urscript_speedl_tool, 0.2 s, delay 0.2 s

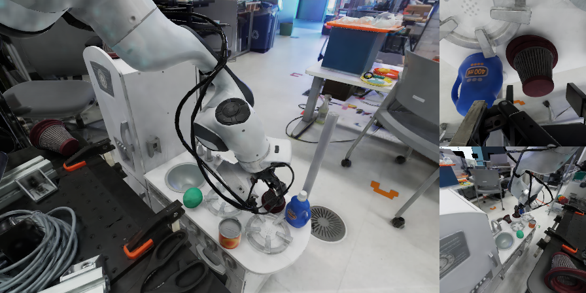R 174 497 478, 42 87 26, -50 -1 87, 65. Camera 595, 2 59 81, 100 -3 0

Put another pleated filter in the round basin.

speedl(in_tool([0.004, 0.000, 0.001, 0.00, 0.00, 0.00]), a=5)
rq_move(64)
